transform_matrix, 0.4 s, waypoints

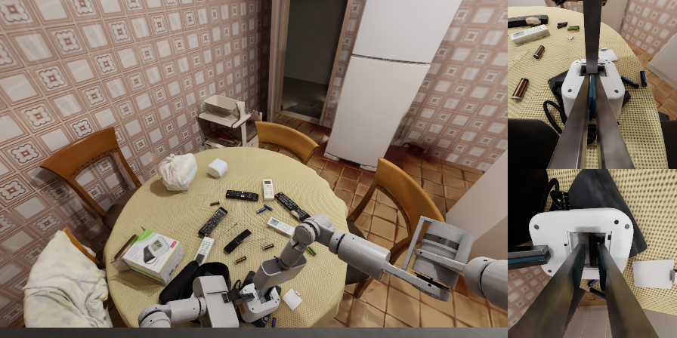R 342 -39 55, -13 31 -94, 39 -86 -34, 15. L 317 15 77, 33 -73 -60, -91 -41 0, 0. Base. Camera 56 -1 879, 75 0 -66, 0 -100 0
right matrix: 0.913 0.388 -0.127 0.342 0.408 -0.858 0.312 -0.039 0.012 -0.337 -0.942 0.055; gripper: 0.015
left matrix: 0.250 -0.910 0.331 0.317 -0.550 -0.415 -0.725 0.015 0.797 -0.001 -0.604 0.077; gripper: 0.000
base: 0.000 0.000 0.000

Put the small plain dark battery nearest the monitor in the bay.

right matrix: 0.913 0.388 -0.128 0.339 0.409 -0.858 0.312 -0.042 0.011 -0.337 -0.941 0.062; gripper: 0.000
left matrix: 0.251 -0.910 0.329 0.317 -0.552 -0.414 -0.724 0.016 0.795 0.001 -0.606 0.077
